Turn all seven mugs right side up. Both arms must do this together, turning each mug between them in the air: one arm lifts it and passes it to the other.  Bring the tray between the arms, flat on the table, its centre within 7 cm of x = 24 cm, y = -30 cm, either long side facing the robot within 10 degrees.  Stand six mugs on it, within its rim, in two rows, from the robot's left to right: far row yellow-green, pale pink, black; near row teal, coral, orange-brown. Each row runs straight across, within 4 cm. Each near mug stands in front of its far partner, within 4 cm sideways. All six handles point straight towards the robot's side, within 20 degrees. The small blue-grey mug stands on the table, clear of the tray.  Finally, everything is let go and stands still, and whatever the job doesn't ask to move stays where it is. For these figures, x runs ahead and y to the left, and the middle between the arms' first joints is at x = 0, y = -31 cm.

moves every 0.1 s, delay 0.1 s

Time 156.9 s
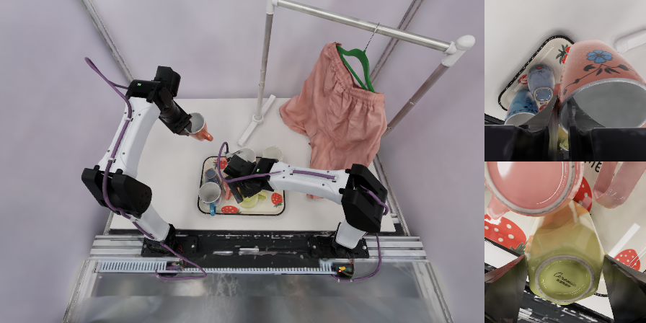C561 R499688323476590536585501553077 L449654364497594534566476571007

R499496500501500501460
R500496500501500501460
R500496500
R500497500
R500497500
R500497500
R500494500
R500491500
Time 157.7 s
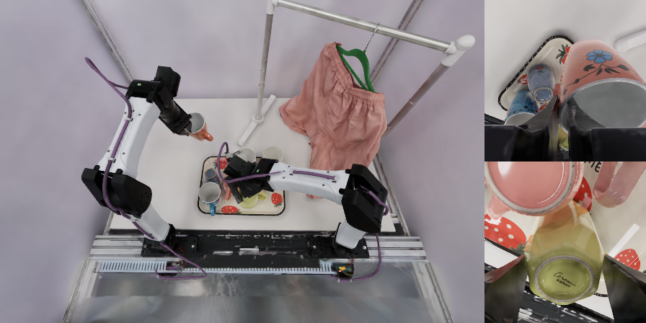C561 R499688322477590537585501553077 L449654364497594534566476571007

R499487500
R500483501
R499483501
R497484502
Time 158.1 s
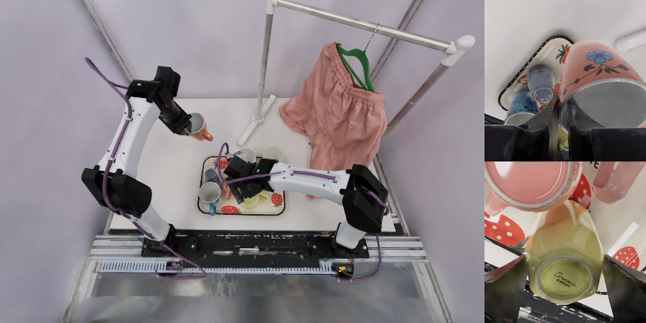C561 R499688322478591536585500553077 L449654364497594534566476571007

R495484504501500503490
R493484505501500503490
R493484505501500503490
R493484505501500504490
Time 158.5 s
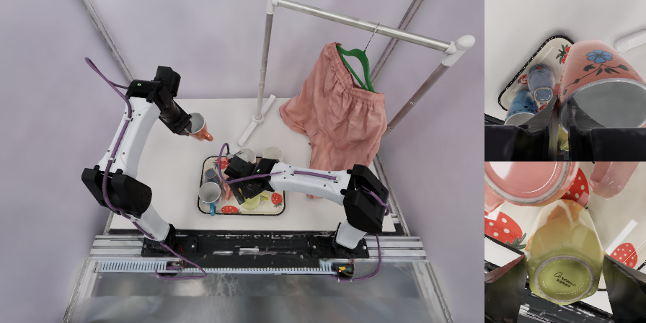C561 R500687321479591535585499553077 L449654364497594534566476571007

R493487504501500504490
R496492502
R498496500
hold
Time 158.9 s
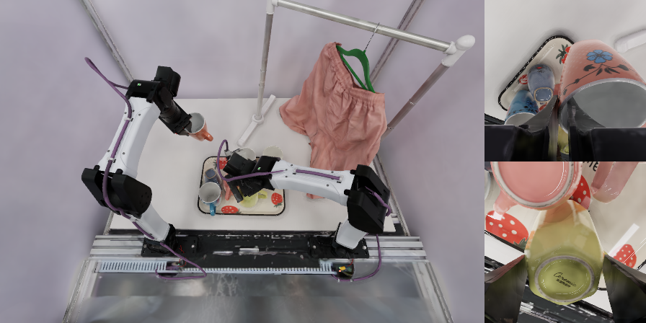C561 R499684322476590537585501553077 L449654364497594534566476571007

hold
hold
R499494499
R500489498
R501474497 L505500497500502500494
